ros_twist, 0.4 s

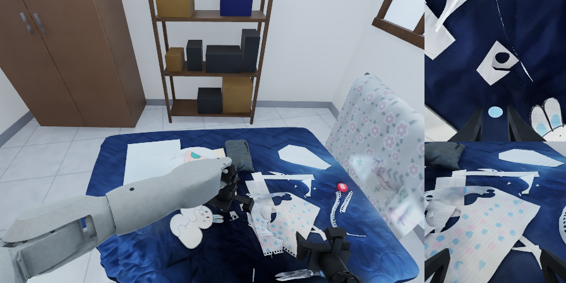R 438 -247 76, 92 1 -39, -1 -100 -3, 89. L 566 22 18, 1 0 -100, -90 43 -1, 24. Base. Camera 157 61 715, 74 0 -67, 0 -100 0

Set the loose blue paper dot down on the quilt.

right_twist: {linear: {x: 0.000, y: 0.000, z: 0.000}, angular: {x: 0.00, y: 0.00, z: 0.00}}
right_gripper: {position: 0.089}
left_twist: {linear: {x: 0.001, y: 0.002, z: 0.145}, angular: {x: 0.02, y: 0.00, z: 0.00}}
left_gripper: {position: 0.030}
cmd_vel: {linear: {x: 0.000, y: 0.000}, angular: {z: 0.000}}
